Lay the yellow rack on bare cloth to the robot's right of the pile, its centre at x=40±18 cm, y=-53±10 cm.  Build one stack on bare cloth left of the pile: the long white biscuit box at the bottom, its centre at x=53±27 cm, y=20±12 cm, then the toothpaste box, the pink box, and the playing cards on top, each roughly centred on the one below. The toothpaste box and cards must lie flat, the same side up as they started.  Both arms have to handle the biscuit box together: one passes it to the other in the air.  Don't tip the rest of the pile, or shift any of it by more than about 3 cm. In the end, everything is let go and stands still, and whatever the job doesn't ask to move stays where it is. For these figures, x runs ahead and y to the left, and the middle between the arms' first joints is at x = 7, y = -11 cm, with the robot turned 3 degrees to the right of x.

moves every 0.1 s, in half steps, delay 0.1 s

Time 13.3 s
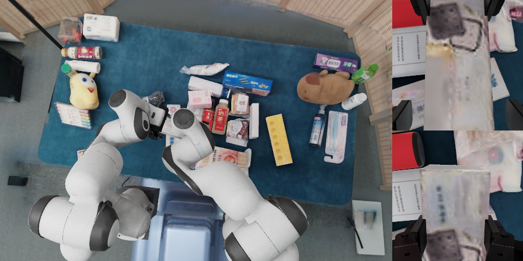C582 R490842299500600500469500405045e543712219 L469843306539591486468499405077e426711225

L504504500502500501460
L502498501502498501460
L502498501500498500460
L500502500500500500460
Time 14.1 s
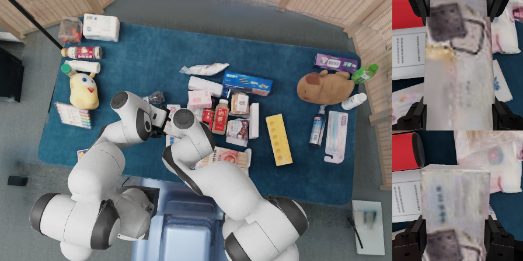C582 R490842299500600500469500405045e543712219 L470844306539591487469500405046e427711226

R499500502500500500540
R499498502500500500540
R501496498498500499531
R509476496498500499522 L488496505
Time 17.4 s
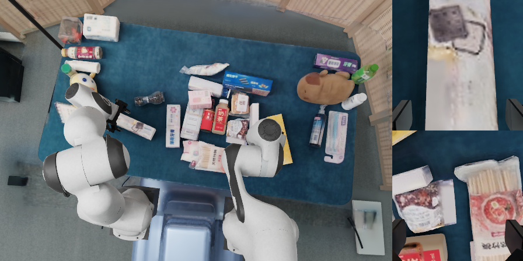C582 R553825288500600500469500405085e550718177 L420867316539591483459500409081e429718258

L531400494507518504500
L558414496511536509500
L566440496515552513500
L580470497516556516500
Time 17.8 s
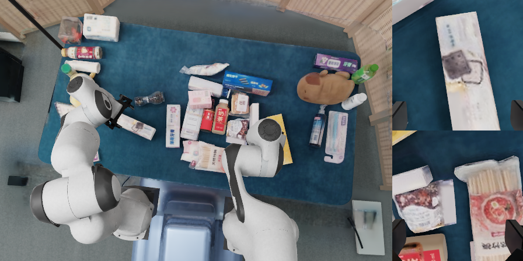C582 R553825288500600500469500405085e550718177 L428849317532593483441505420085e426712240

L583476499517554514500
L582484498518554513500
L582490500520556513500
L585496500520556513500
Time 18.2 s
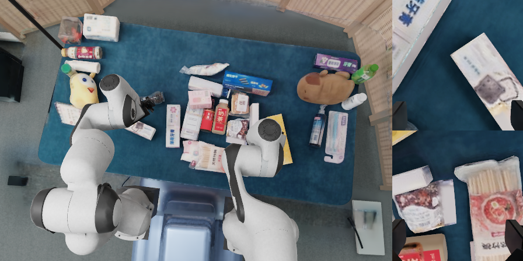C582 R554825288500600500469500405085e550718177 L446844317515598486412507453085e428711232

L587498501520554513500
L583496503518550513500
L584498501516548512500
L567500503509528508500
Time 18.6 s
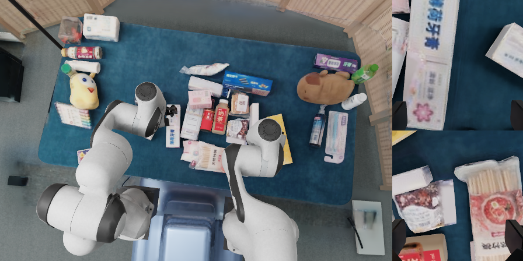C582 R554825288500600500469500405085e550718177 L463844318503600495401503488085e430711231

L548500504505510503500
L516500504
hold
L497500498
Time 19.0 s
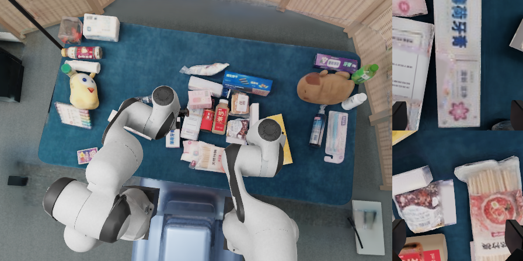C582 R554825288500600500469500405085e550718177 L474844318500600500400500502085e434711233

L496498500
hold
hold
hold
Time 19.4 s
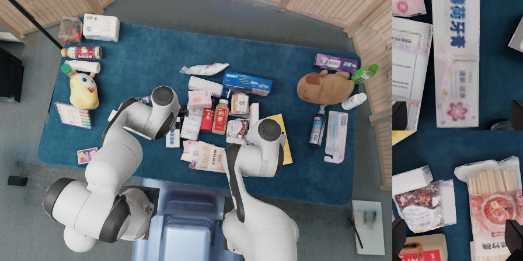C582 R554825288500600500469500405085e550718177 L474844318500600500400500502085e433711233

hold
hold
L501520503500500500487
L502542505500500500487
L505580512500500500490
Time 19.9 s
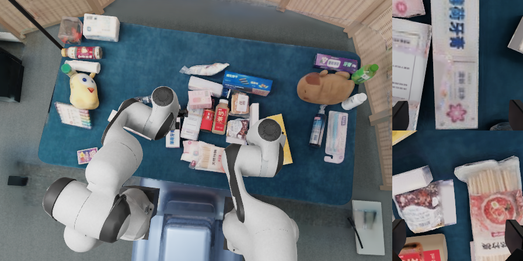C582 R554825288500600500469500405085e550718177 L473845318500600500400500502078e435711235

L507598513
L506586510
L505564507
L504540505
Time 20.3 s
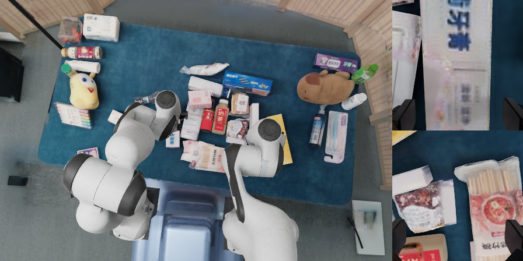C582 R554825288500600500469500405085e550718177 L474862319499600500400499502072e443715248

L503534504
L501518503501500498460
L503502504501500498460
L502496501500500500460
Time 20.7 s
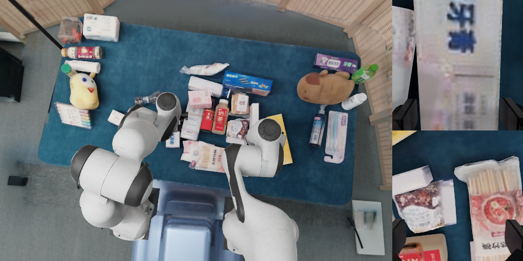C582 R554825288500600500469500405085e550718177 L474869320499600500400499502069e446718254

L501500498500500500460
L499504497500500500460
L501504498500500500460
L501504498500500500460
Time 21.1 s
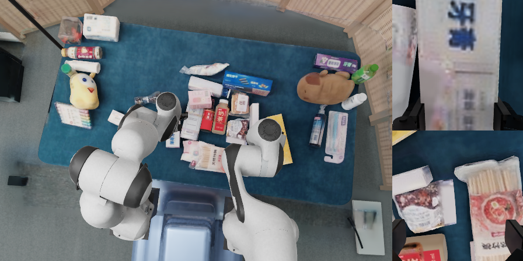C582 R554825288500600500469500405085e550718177 L474868320500600501400500502050e446717253

L501504498500500500460
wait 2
L501480498
L501456498
L496414500
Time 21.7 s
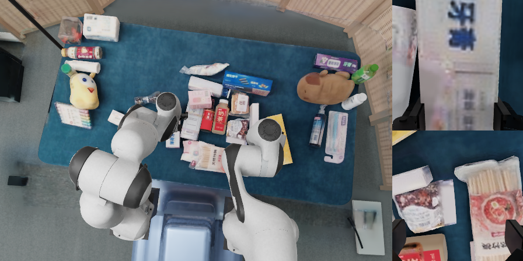C582 R554825288500600500469500405085e550718177 L474868320500600501400500502050e445717253

L488390500
L451404498497480501490
L422428493497462501490
L401462493500448500490
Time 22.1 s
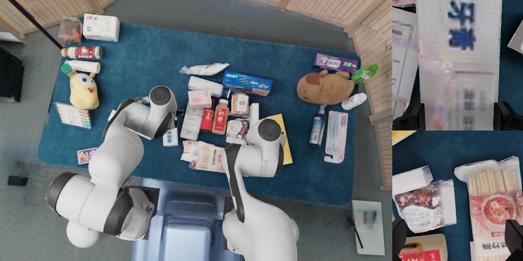C582 R554825288500600500469500405085e550718177 L469847320500600500400500491050e434711235

L405476493502440501490
L408488492499438502490
L407492494499436502490
L406498496502436501490
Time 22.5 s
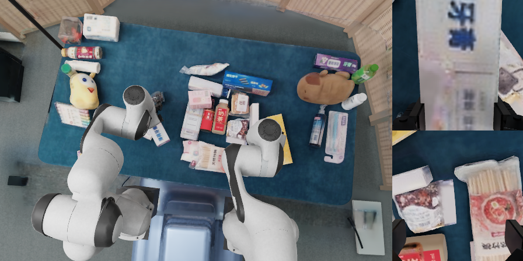C582 R554825288500600500469500405085e550718177 L448843318500600499415500447050e428711226

L405502493502438501490
L407516494500440500490
L406526496500440500490
L429546499502464501490
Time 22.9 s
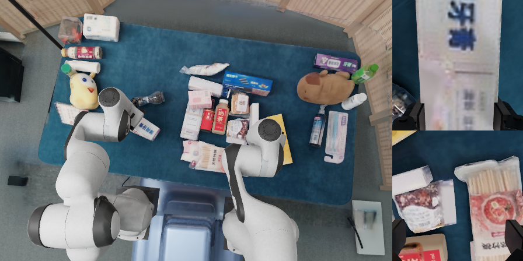C582 R554825288500600500469500405085e550718177 L431844316500600499444500417050e426711223

L453560501502488501490
L485550503
L495532504
L502506505
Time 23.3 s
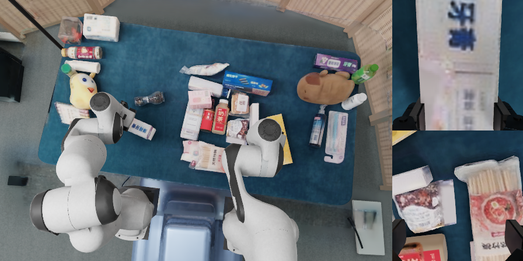C582 R554825288500600500469500405085e550718177 L419856315500600499460499409050e427711234

hold
hold
hold
hold
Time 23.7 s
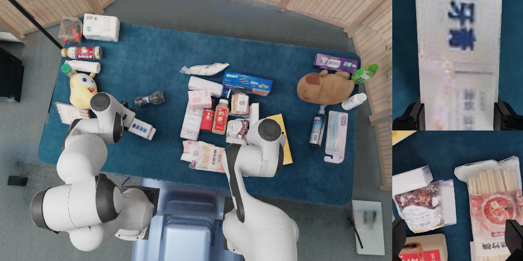C582 R554825288500600500469500405085e550718177 L420857315500600500459500409050e427711235

hold
hold
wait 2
L500500500500500500535
L500498500500500500535
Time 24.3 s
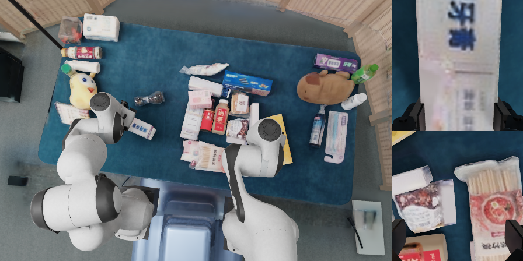C582 R554825288500600500469500405085e550718177 L420856316500600500459500409050e427711235

L500498500500500500535
L500498500500500500528
L501478498500500500520
L501458498500500500512
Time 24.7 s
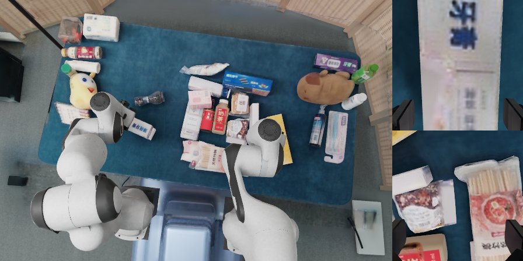C582 R554825288500600500469500405085e550718177 L420856316500600500459500409073e427711235

L522434506
L541428514497498501500
L579444526495488502500
L602462534493480501500
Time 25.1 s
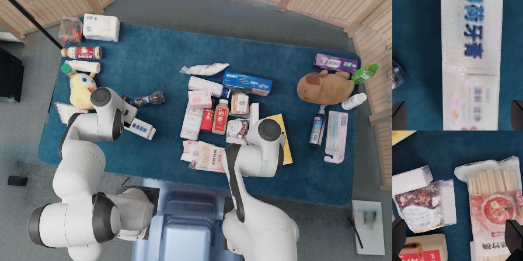C582 R554825288500600500469500405085e550718177 L426843318501600500461500408085e427711225

L618484539493478501500
L614490541491476500500
L609494543491476500500
L612496542491476500500
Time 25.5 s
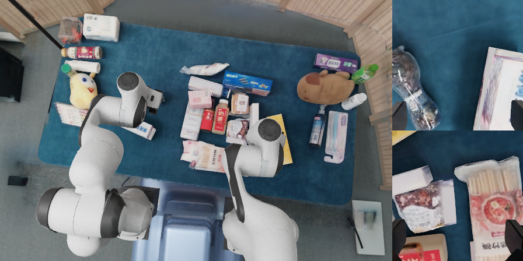C582 R554825288500600500469500405085e550718177 L450839326502600494477495403085e432711232

L614498541493476501500
L614498541491476500500
L612496542491476500500
L612496542490476501500
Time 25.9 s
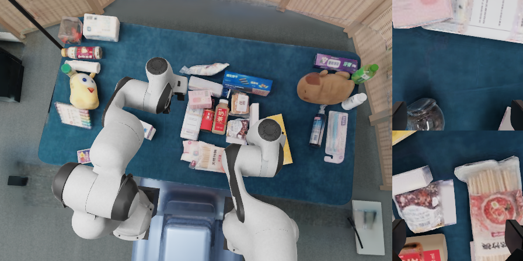C582 R554825288500600500469500405085e550718177 L472839333504599490493490401085e438713244

L608496540493480501500
L602496539495484502500
L569496527497490501500
L545498518
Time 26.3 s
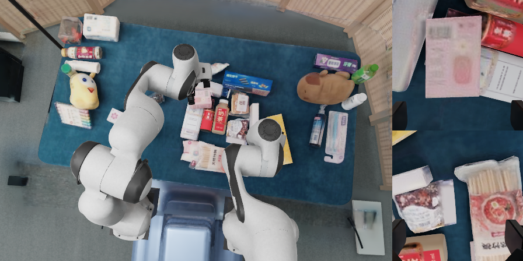C582 R554825288500600500469500405085e550718177 L497838342506599485508485401085e446719257

L514498508
L503498504
hold
hold
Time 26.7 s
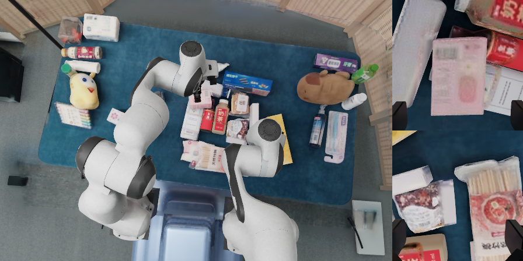C582 R554825288500600500469500405085e550718177 L501838344506599485509485402085e448721260

L504522497500500504500
L509542496501500507500
L516572493500502509500
L514584492501502510500
L503568495502500505500
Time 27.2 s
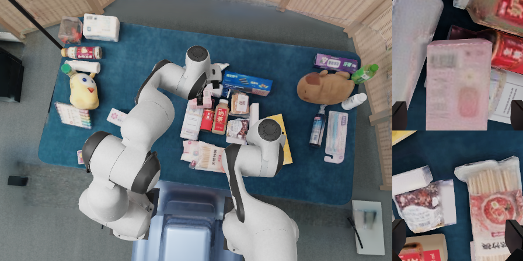C582 R554825288500600500469500405085e550718177 L503846342502599484509484402085e451723263

L499548497
L495530497
L500530496
L503520499500500500460
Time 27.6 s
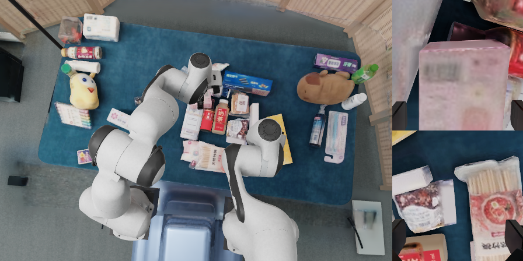C582 R554825288500600500469500405085e550718177 L503858341499599485509485402085e454727267

L502504501502500501460
L501492503502500501460
L498496499500500500460
L498500499500500500460
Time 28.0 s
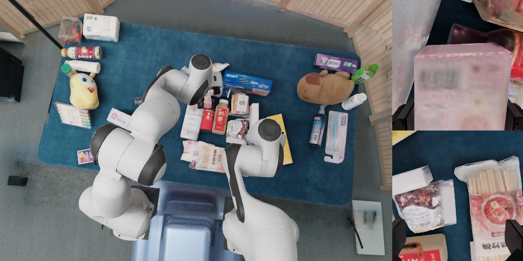C582 R554825288500600500469500405085e550718177 L503860341499599485509485401062e454728268

L498502499500500500460
L498502499500500500460
L498502499500500500460
L498480499
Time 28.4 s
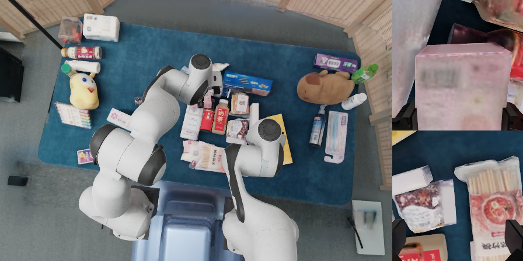C582 R554825288500600500469500405085e550718177 L503860341499599485509485401058e454727268

L498460499
L489420496
L480394491500502500490
L444400478503510499490
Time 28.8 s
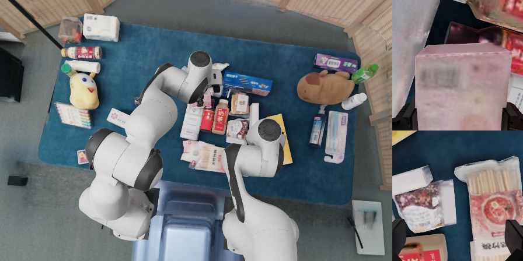C582 R554825288500600500469500405085e550718177 L502850341499599485509486401058e451724263

L416420466504518497490
L389454456505520498490
L387468457508522498490
L389484456508524498490
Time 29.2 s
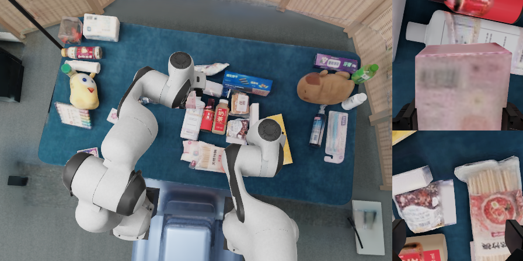C582 R554825288500600500469500405085e550718177 L483835334498599488496488401058e441715247

L386492454506524497490
L384496458508524498490
L384496458509524496490
L386500454509524496490
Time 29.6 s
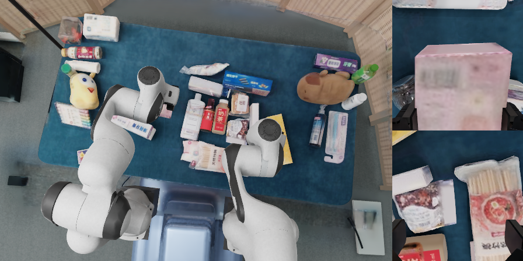C582 R554825288500600500469500405085e550718177 L462834326498600493480493402058e433711232

L385504456508524498490
L389518461508520498490
L395528462505516498490
L425542474503510499490
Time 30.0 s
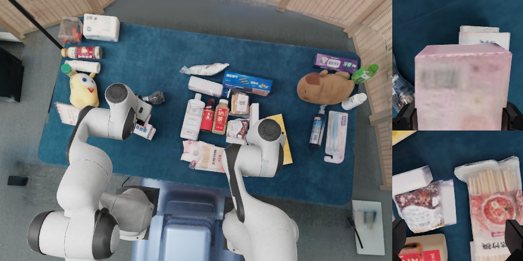C582 R554825288500600500469500405085e550718177 L435837315500600499462499407058e426711218

L455544486
L488536500
L496528503
L500510504
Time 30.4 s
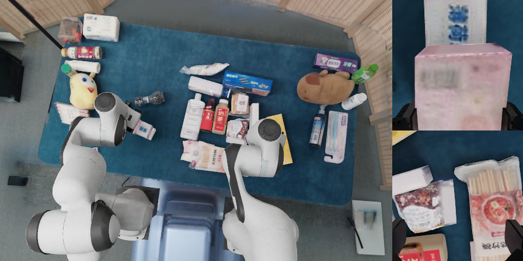C582 R554825288500600500469500405085e550718177 L427846312500600499459499409058e426711220

hold
hold
hold
L499498502501500498527
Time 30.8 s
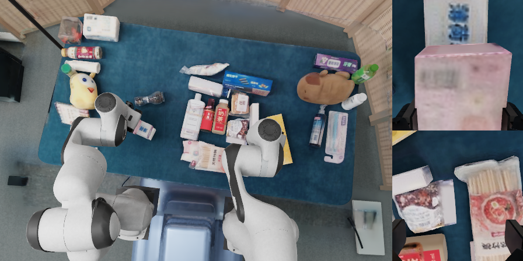C582 R554825288500600500469500405085e550718177 L427847312500600499459499409058e426711221

L499498502501500498527
L500496500500500500527
L503496499500500500521
L501472498500500500513
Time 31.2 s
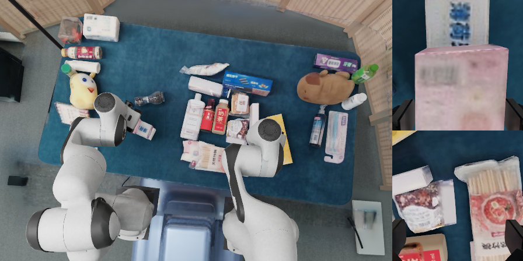C582 R554825288500600500469500405085e550718177 L427847313500600500459500409076e425711220

L499450497
L471436479500494500500
L443442459500490500500
L407470432499478497500
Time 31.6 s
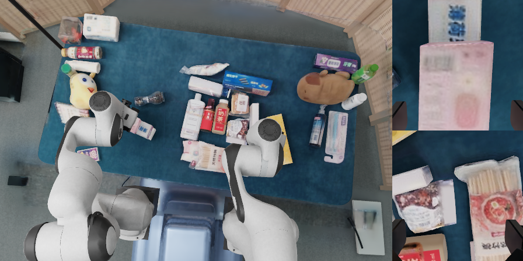C582 R554825288500600500469500405085e550718177 L423837311501600500462500408085e425712210

L395490421498466495500
L388508417498462495500
L392510423500462496500
L396524423500464496500
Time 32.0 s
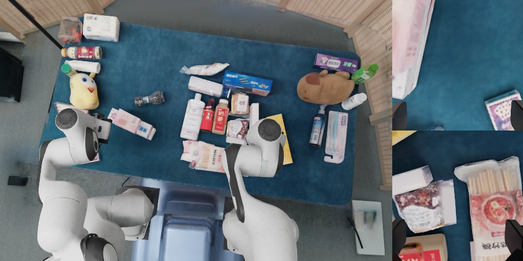C582 R554825288500600500469500405085e550718177 L402835295505600500487501401085e427716195

L398538424498464495500
L412564437498466495500
L424580451500470496500
L452572471499484497500
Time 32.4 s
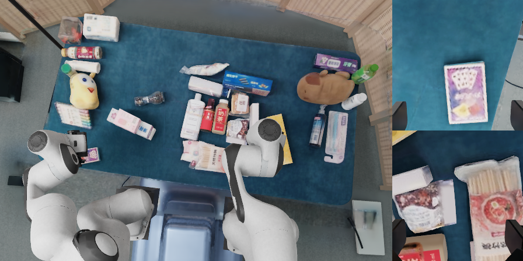C582 R554825288500600500469500405085e550718177 L382845280509600501514500401085e429715197

L475552484500494500500
L494518499
L497504501
hold
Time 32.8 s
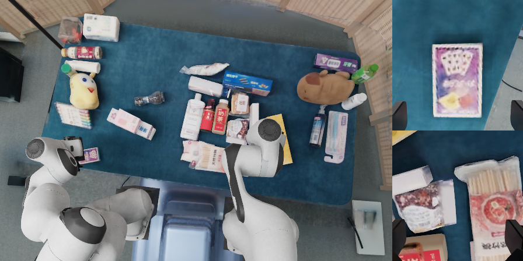C582 R554825288500600500469500405085e550718177 L376854277509600501519500402085e423712209

hold
hold
hold
L506526501500500500494
L508552502500502500494
